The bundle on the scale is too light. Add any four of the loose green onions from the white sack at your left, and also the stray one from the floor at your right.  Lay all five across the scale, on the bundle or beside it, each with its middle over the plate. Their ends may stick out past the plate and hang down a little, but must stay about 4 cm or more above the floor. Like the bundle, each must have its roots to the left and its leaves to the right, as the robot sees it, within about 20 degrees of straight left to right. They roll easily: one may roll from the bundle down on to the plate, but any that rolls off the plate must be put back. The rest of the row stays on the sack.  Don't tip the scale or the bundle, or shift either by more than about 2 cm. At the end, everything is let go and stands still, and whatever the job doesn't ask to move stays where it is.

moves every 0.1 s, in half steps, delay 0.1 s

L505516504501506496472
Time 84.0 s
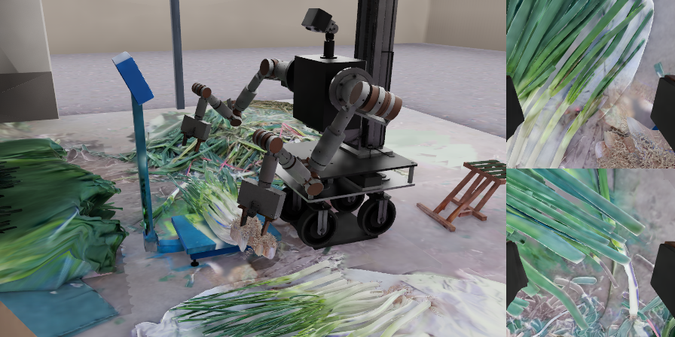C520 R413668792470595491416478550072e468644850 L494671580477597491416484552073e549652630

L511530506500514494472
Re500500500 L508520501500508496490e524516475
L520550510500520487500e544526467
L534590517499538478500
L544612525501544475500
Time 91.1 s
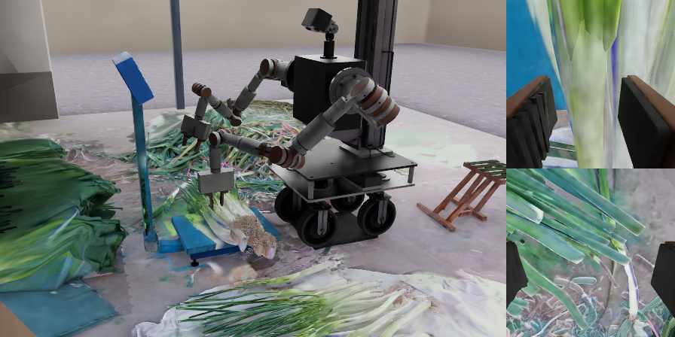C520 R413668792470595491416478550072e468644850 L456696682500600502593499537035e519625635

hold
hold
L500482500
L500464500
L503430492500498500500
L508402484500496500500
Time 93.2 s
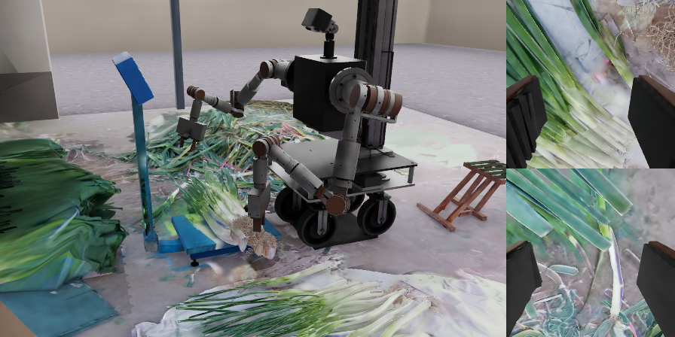C520 R404675812474596489409480536056e472636870 L501685604499600500520500598046e565651584

R460546620507482494500 L559620496501436498500
R463552612504484495500 L552616528501444498500
R467562607504486495500 L545610551500452500500
R474574593503492497500 L540594570501466498500
R479580580501496498500 L529576590501478498500e536524592
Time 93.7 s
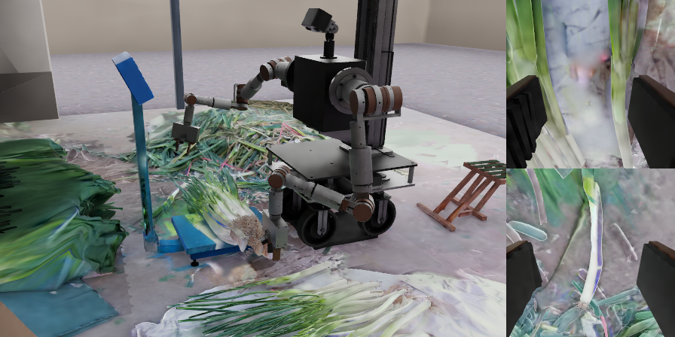C520 R393690841480597489404482519056e477630882 L514714609498600500467500595046e588662598

R490560550 L517548568501488498500e520514572
R495538526 L509528544503492499500
R498518510 L506514519
R499504502 L502504505
hold
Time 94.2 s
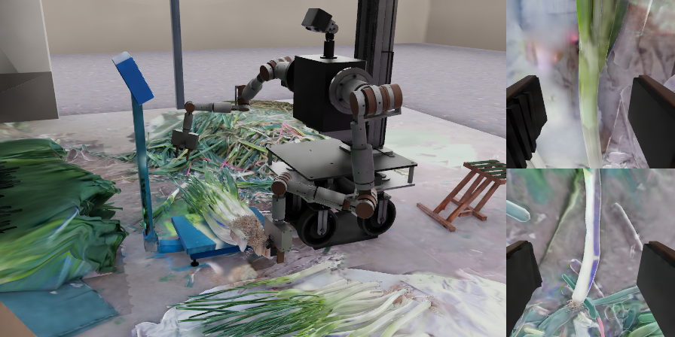C520 R391701852481598489403483518056e479631882 L517724622499600501458499591046e593665611

hold
R496514499
R492528497
R486562493502502501500
R480590490
R477602487499500502500 L507512505
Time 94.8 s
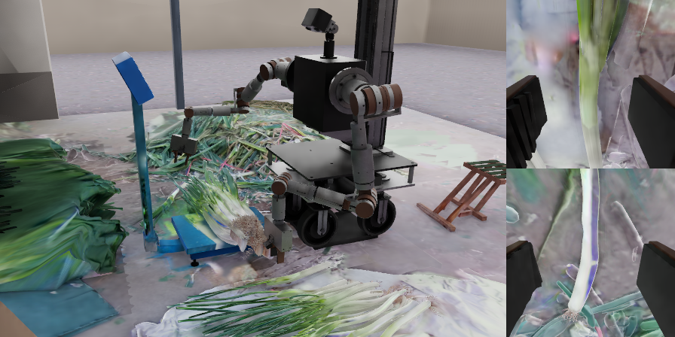C520 R388711851480598490403482519056e478634877 L517724622499600500458499591046e593665611

R474608484 L514524507498502499500
R478604483 L529552513499506497500
R478594483 L541576517501506498500
R481582487 L531578509
R482570485 L514572503
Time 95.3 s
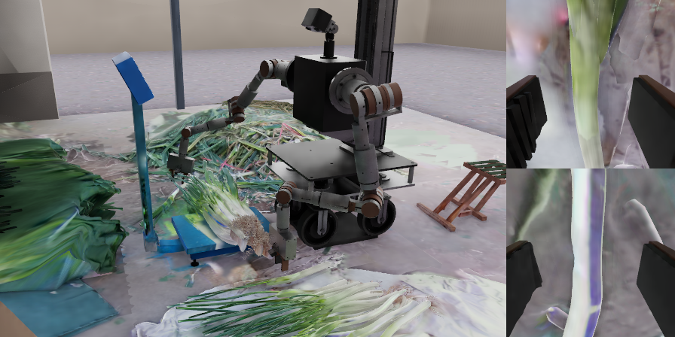C520 R382739849480597490403482518056e471641860 L523737625499600501461499592046e599665612

R487552489 L504554500
R490532488 L503536499
R492514493499502502460 L500518500500500500460e500500511
R495502496499502502460 L500504500500502500460e502500511
R500500500500500500466 L502500501500500500475
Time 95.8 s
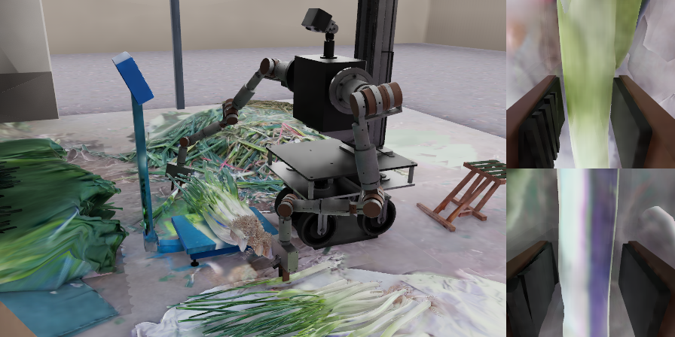C520 R380749847479597490404481519032e463641848 L524747625500600500462500592025e600665613

R500500500500500500472 L500500500500500500478
R499500502500500500472 L500500500500500500478
R499500502500500500472 L500500500500500500478
hold
hold
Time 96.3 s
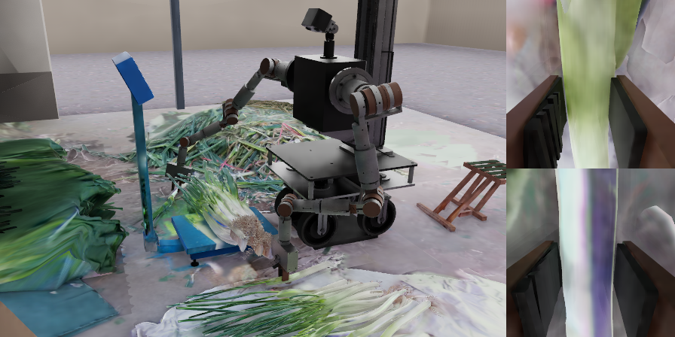C520 R380749847479597490404481520029e464641849 L524747625500600500462500592024e600665613

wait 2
R500486511 L500482496
R501472522503502499490 L501464492
R501450543505508498490 L497440473499506502490
R503434555505512498490 L495420456499512502490
R510452553500536494490 L492412429500516500490
R521474553497558490490 L488408406500520500490
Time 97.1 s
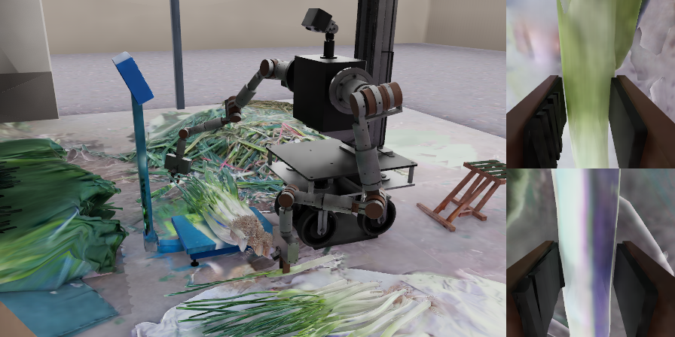C520 R378737851479597491406482530028e467640857 L524733618500600501468499595024e600664609

R500500500500500500490 L500500500500500500490
R500500500500500500490 L500500500500500500490
R524528522507498494490 L506478485503510497490
R506512500 L491484479
R498502493
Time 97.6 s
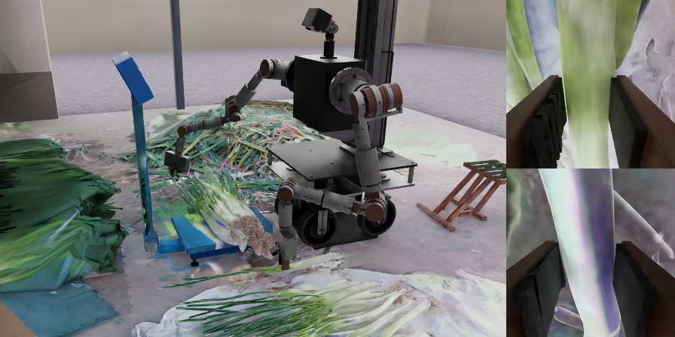C520 R378734852480598493411485544028e467639858 L523725610500600501473499596024e598663601

R494500487
R497500490
hold
hold
hold
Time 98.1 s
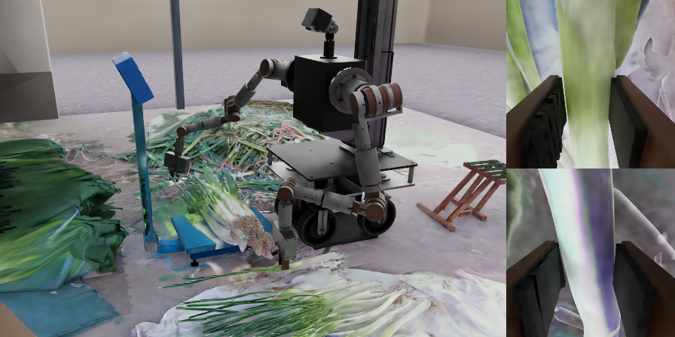C520 R378735851481598494411485543028e466639856 L522725610500600501474499596024e598663601

R496514494501500503490
R493530489505496504490
R497546486505490504490
R494550483504490506490
R499544487503494503490
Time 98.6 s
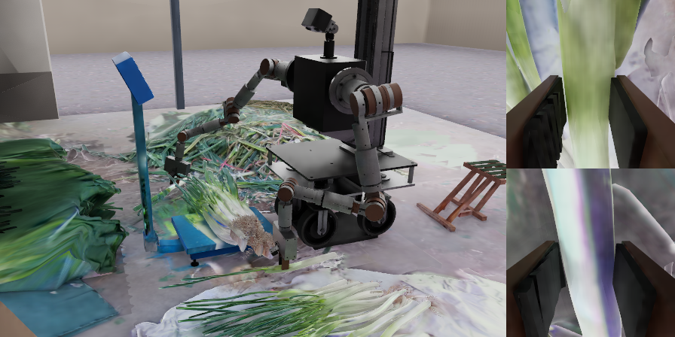C520 R378743850479598497410482539028e465640852 L522725610500600501474499596024e598663601

R498534493
R501516498500500500516
R500502496500500500516
R498500499500498500509
hold
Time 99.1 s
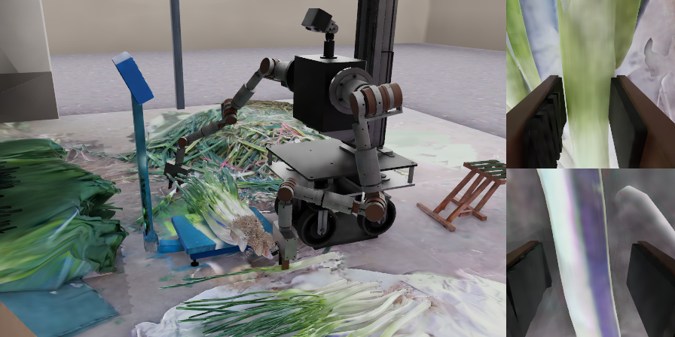C520 R377749849478598498409480538044e462640847 L522725610500600501474499596024e598663601

hold
hold
hold
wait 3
R501500498500496500500
R499502497500492500500
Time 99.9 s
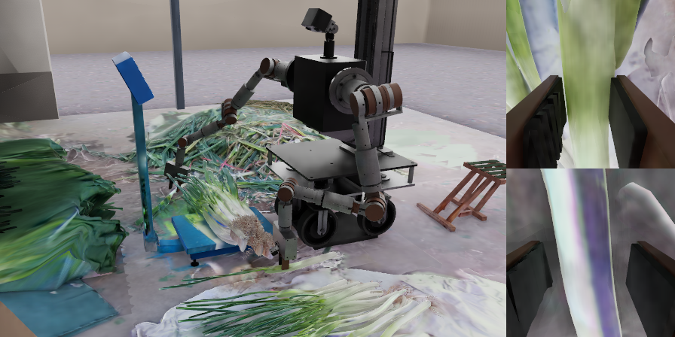C520 R377749849478598498409480536043e462640846 L522725610500600501474499596024e598663601

R500504496500490500500
R500502494500490500500
R500502496500490500500
R500502496499490502500
R499502497
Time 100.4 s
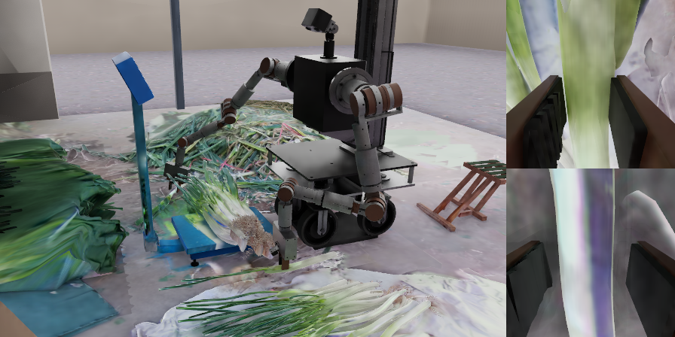C520 R377749848478597496406480528043e461639846 L522725610500600501474499596024e598663601

R500504500
R499504497
R499502497
R499500497500498500460
R500500500500498500460
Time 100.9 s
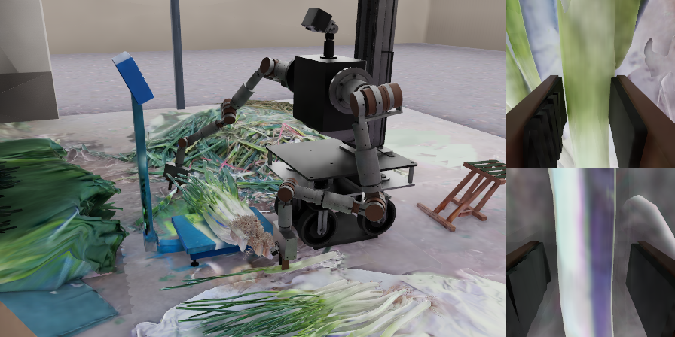C520 R377750848478597495406480527036e460639845 L522725610500600501474499597024e598663601

R500500500500500500471
R500500500500500500471
R501500498500500500471
hold
hold
hold
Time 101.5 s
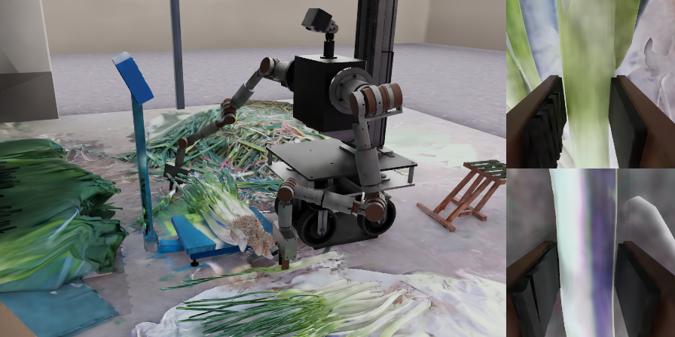C520 R377750848477597495406480527030e461639846 L522725610500600501474499597024e598662600

hold
R496484500 L499488487499502502490
R493470502503504499490 L498476471499504502490
R487444506503508499490 L486444450499512502490
R485424505503510497490 L477418434497520501490
R492404510501508496490 L465398438497526501490
R497386509498506495490 L456384445499532502490e429476450
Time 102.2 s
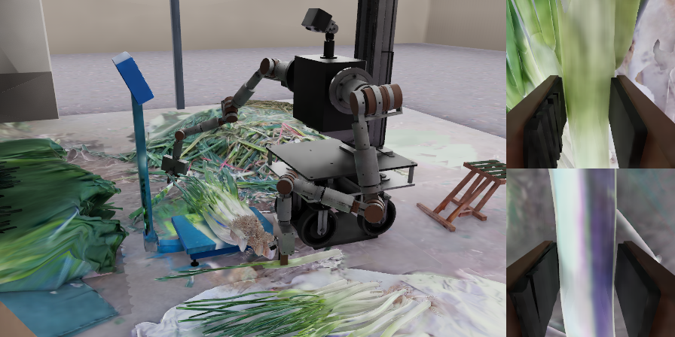C520 R375736847480598497407482533030e463638853 L520712599500600500486500599024e593659591

R502380518496512492490 L446382461501546503490e416470452
R505376517495514492490 L444384477501558503490
R517380523491530495490 L448408502499568502490
R533384531489548496490 L452434525497576501490
R547406541490560498490 L450452560499572502490
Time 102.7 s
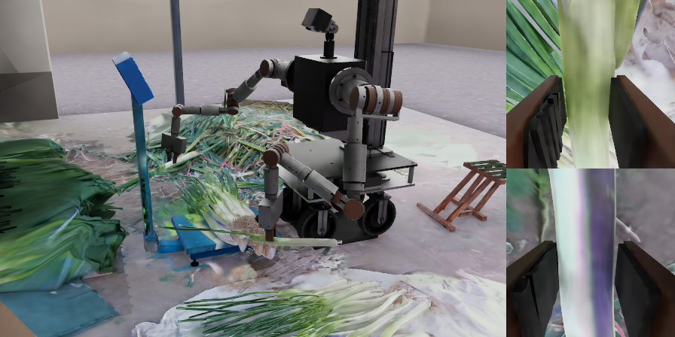C520 R378704851486599494416491553030e465632868 L508685594501600500539499592024e572650578

R554426544489568500490 L441458589499564502490
R558434528491570501490 L438472609500546500490
R561442514491570501490 L440488616500526500490
R558448477492570504490 L442494623499520502490
R555454444495570502490 L441494625499520502490
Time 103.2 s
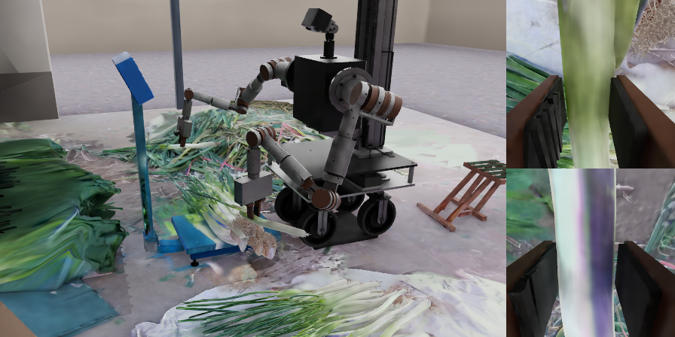C520 R394682856480598496475499597030e477636875 L492677624500600500576500565024e547643588

R549464414497566503490 L442494623502520501490e424474574
R547470391500562506490 L441492625502518501490e426468579
R541474389500556504490 L442492623500518500490
R538478397499552504490 L442494622500518500490
R523480425499534504490 L442492623500518500490
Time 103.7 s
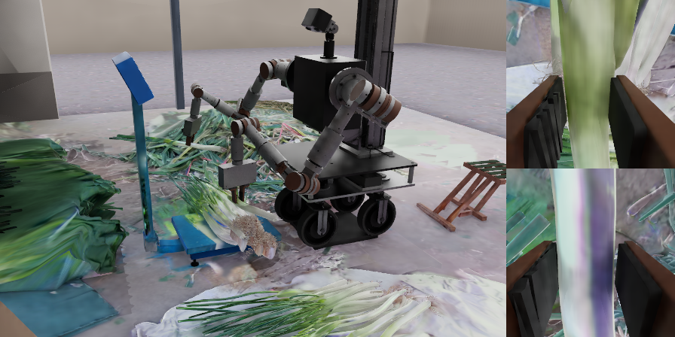C520 R406675833478597508528499596030e477645862 L478677654500600500585499552024e530637608

R513488454497518501490 L443494620498518499490
R506494479499510502490 L444506618500518500490
R500498494 L448520611500516500490
R500500500 L473548561500508500490
Re494490517 L493566519
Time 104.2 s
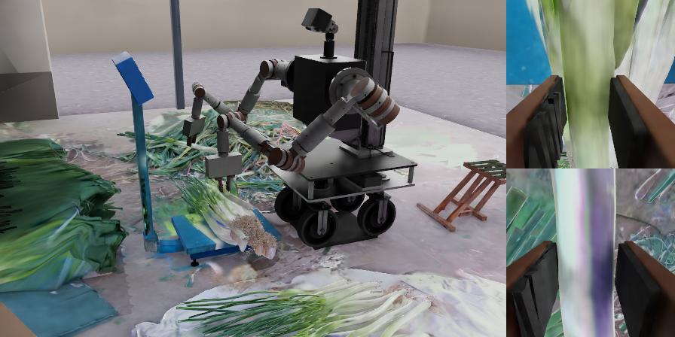C520 R409673824478597510541500591030e475648853 L463680684500600501592500539023e518626631

Re495488519 L502558501
L503540499
L503520499
L503506499
hold
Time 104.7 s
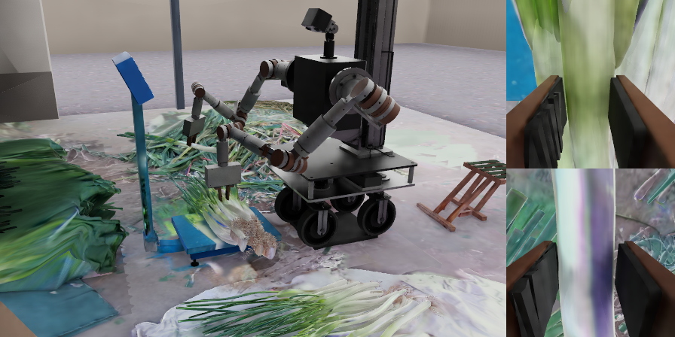C520 R409672824478597510541500591030e474646855 L463690684500600501593500538023e520627633

hold
hold
hold
hold
L500500500500500500515
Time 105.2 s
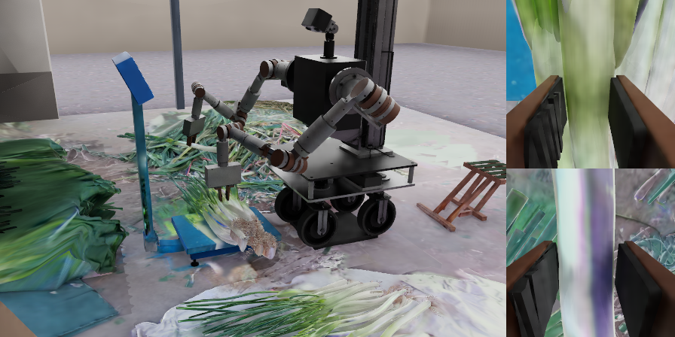C520 R409672824478597510541500591030e474646855 L463690684500600501592500538023e520627633

L500500500500500500515
L500500500500500500508
hold
hold
hold
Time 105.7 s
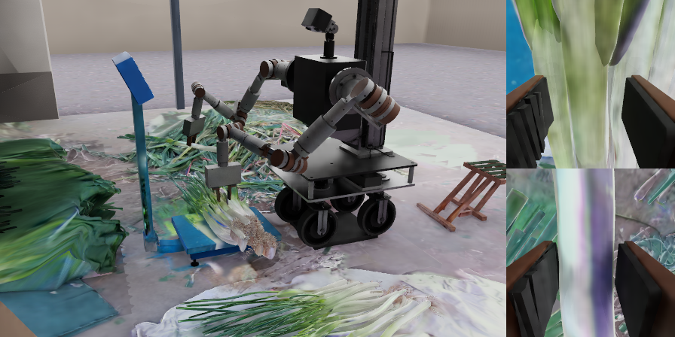C520 R409672824478597510541500591030e474646855 L463690684500600501592500538039e520627633

R508498484500506500490 L500482500
R514498469500510500490 L500464500
R527494433500518500490 L503430491500498500500
R540490404501526503490 L506398483499494502500
R547490385501528503490e483508408 L520428439501480503512
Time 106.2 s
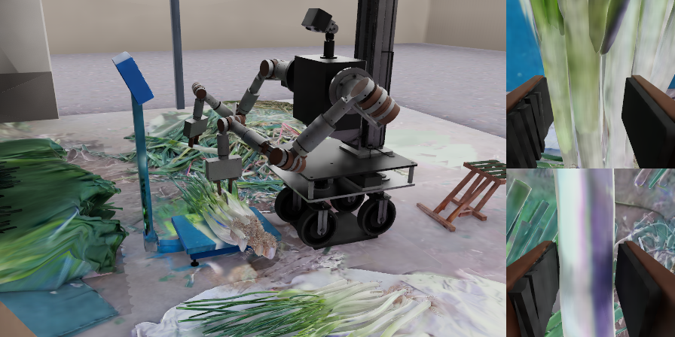C520 R414672815479597514552499585030e473648846 L464680683501600500592499539039e519627630

R551490378499530502490e484504398 L537464399502470501512
R548486375499530502490 L548490377500466500500
R550488376501530503490 L548498381502464501500e545544406
R552488372502528501490 L550506376500462500500e552540406
R552490372500526500490 L549504373500464500500
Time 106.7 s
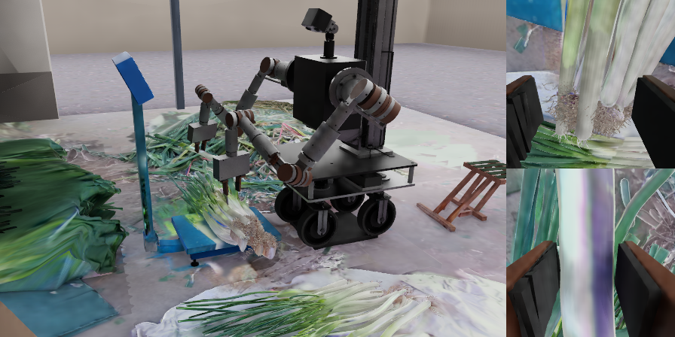C520 R427669784483596521575499566030e471649817 L475671656499600501576500565051e527635611

R550492371501522498490 L550504376500464500500
R552494372501518496490 L550504376500462500500
R550496376500514494490 L550508376500462500500
R551496374500510494490 L552508376500462500500
R548498375500508494490 L555512380501460498500
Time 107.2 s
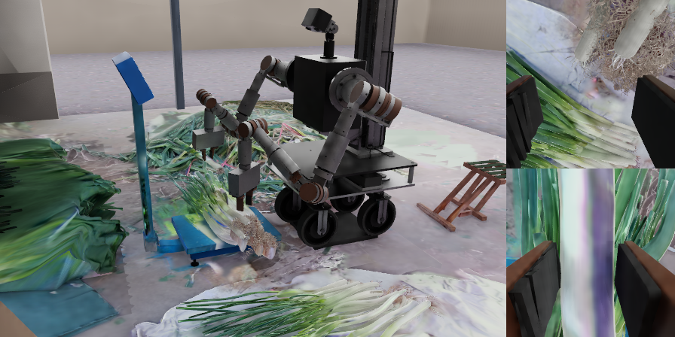C520 R441668751490596525587496550030e478644785 L488672622498600501549500587051e544643591

R548498375501506492490 L556516382500460500500e581508425
R549498373503506491490 L563522382500458500500e591506427
R551498374503506491490 L565524381498456499500
R551496374501508492490 L568530385499452497500
R551496374501508492490 L569534387501452498500
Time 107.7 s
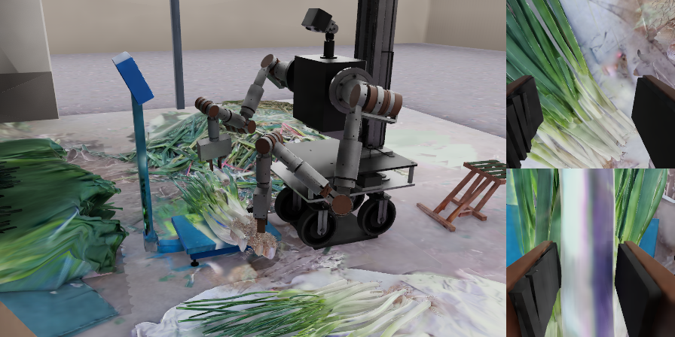C520 R453669717499596528590488542030e487629760 L504677590499600500510500599051e567646575

R544522393501504492490 L571536390500452500500
R538548409501502492490e466400460 L573536390500452500500
R513558454 L573536395501456498500
R496560492 L576538394501456498500
R501552503 L579540401500460500500
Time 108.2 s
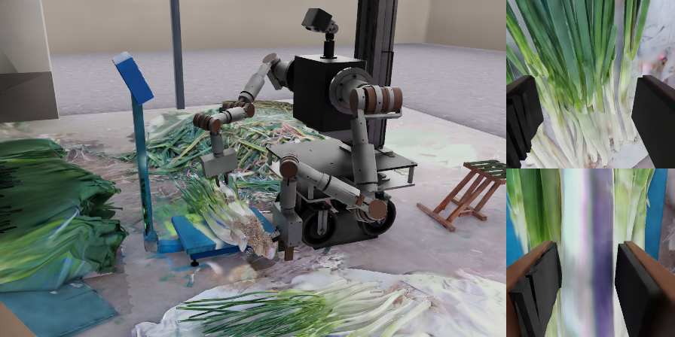C520 R461680695505596528591484539030e485608746 L522686562499600501468499595051e591648570

R502536501 L584542405498464499500e566512524
R500518500e489488500 L591546410498468499500e560510529
L593550417502472501500
L597550423501478498500
L601550429501480498500
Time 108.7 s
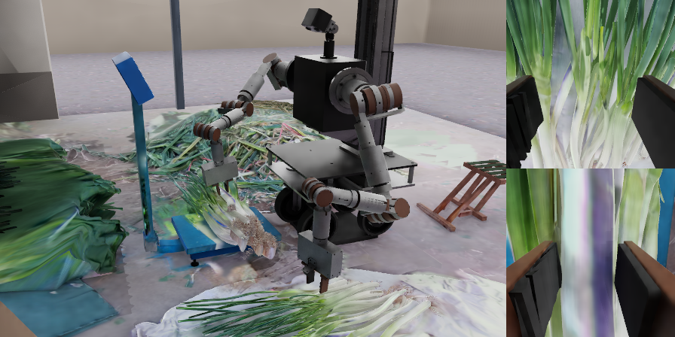C520 R461687696506596529591483539030e484607746 L545699537498600500441499581051e609649574

L600552430500482500500
L605554430500484500500
L599550434501484498500e533494510
L593546438501484498500e519496505
Re489492502 L564534460500490500500
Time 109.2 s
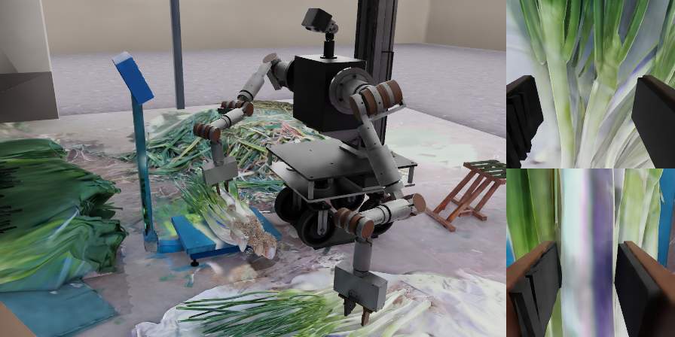C520 R461687696506596529591483539030e484607746 L571713518499600500429499571051e622647577

Re488490504 L541520475500494500500
R495500502 L517508487
L503502497
hold
hold
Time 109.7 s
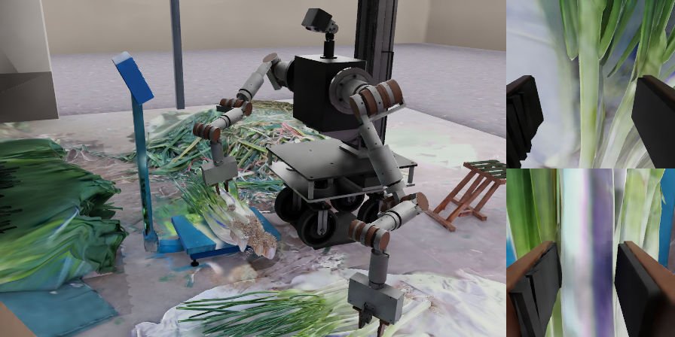C520 R461687696505596529591483539030e483606747 L579717513499600500426499567051e623646577

hold
hold
hold
hold
R500500500500500500515
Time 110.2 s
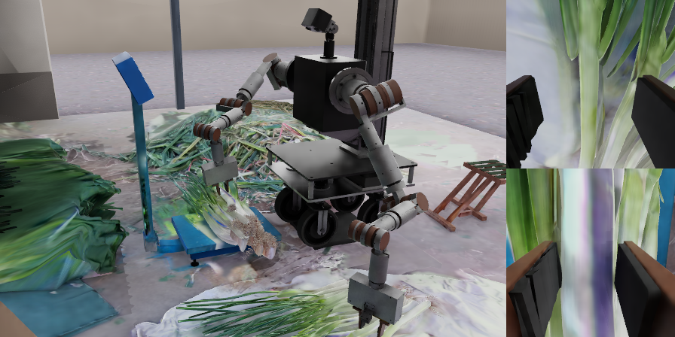C520 R461687696506596529591483539030e483606747 L579717513499600500426499567051e623646577

R500500500500500500515
R500500500500500500509
hold
hold
hold
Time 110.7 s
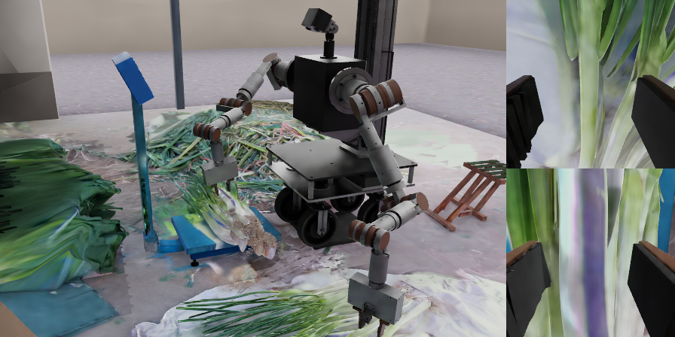C520 R461687696506596529591483539045e482606747 L579717513499600500426499567051e624646577

R500482500 L503512503
R500464500 L507524509
R497432508 L513552516501502498500
R495400513 L518580521
R479412550498496506527 L513580516
R466430587499494508527 L506568507
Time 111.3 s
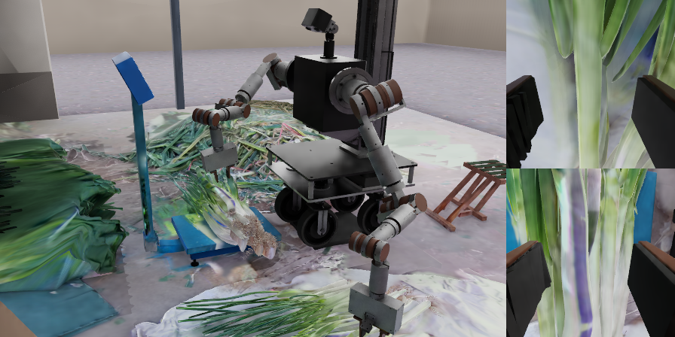C520 R460669699505596529591484539054e479610751 L581729516499600500427500568051e624648580

R459452611500494506509e433560590 L499550504
R457464616500494506500e426546596 L499532502
R451464621499492508500 L500516500500502500460
R454464617499492508500 L499504502500502500460
R454464619499494508500 L499502502500500500470
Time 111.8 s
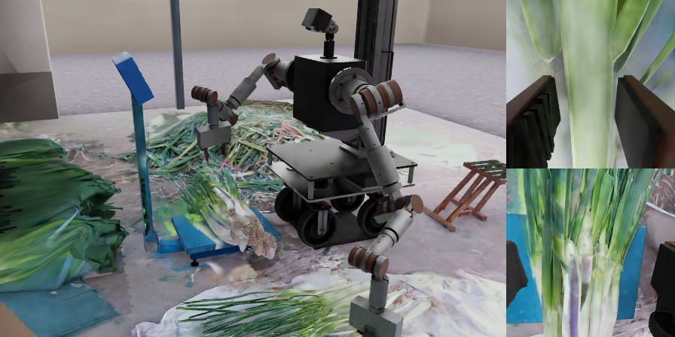C520 R450656728497596528588489546072e463622774 L582739517499600500428500569027e621649581

R453462621499492508500 L500500500500500500477
R449458622499492508500 L500500500500500500477
R451458621501494509500e431448624 L500500500500500500477
R453458621501494509500
R453458621499494508500
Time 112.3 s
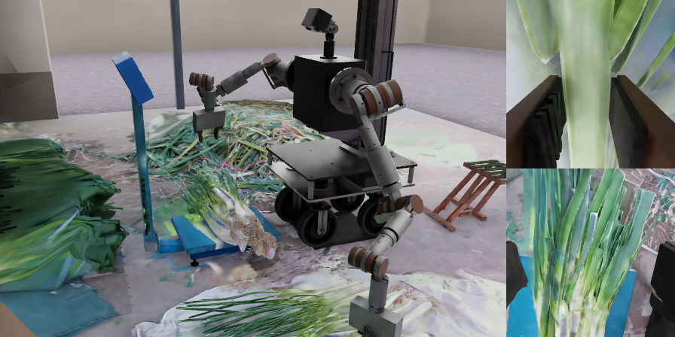C520 R439645760489596526585495553072e441612807 L582739517499600500428500569024e621650581

R458462613498494506500
R460464607500494506500
R471474572500496506500e488446591
R483484547e489444571
R490490526
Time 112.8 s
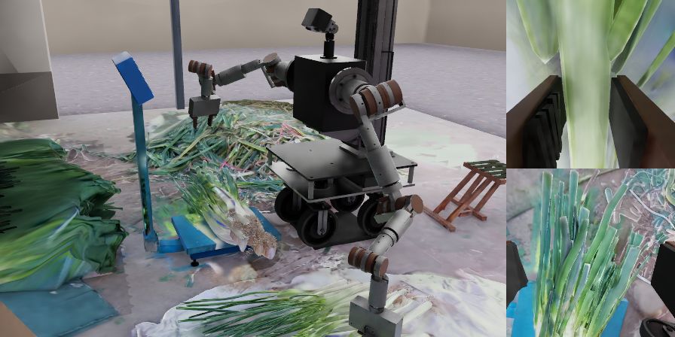C520 R430637785483596524582500557072e435602834 L582739517499600500428500569024e621650581

R497498509
hold
hold
L498482499
L496464499
L495428496
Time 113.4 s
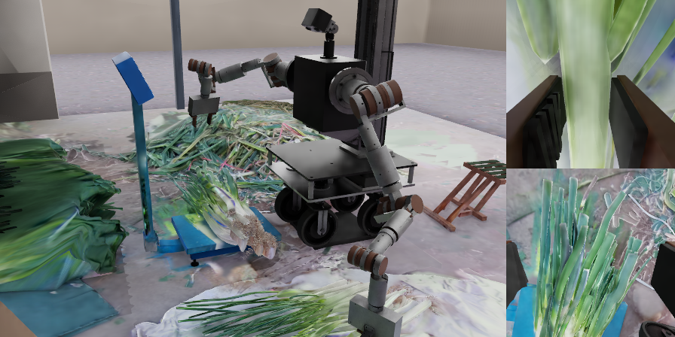C520 R429636787483595525582500557072e435599838 L581736517499600500428499569024e622649581

L491394495
L473380498498506499490
L462380505500512500490
L430398521499530502490
L408422536499542502490e464496472
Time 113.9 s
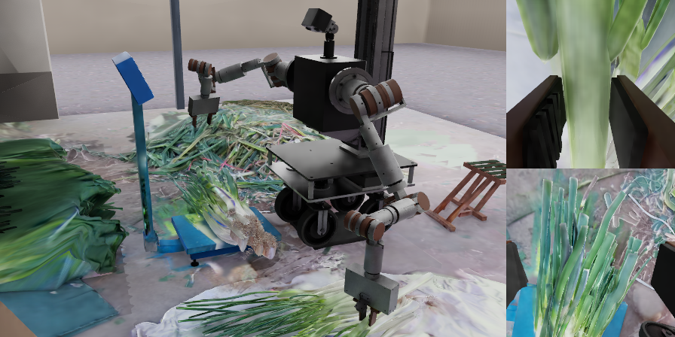C520 R429636787483595525582500557072e435599838 L575709518500600501433500574024e623646576

L392434545500550500490e450498469
L388446548500552500490
L385446551499554502490
L391448553499552502490
L396448562499554502490
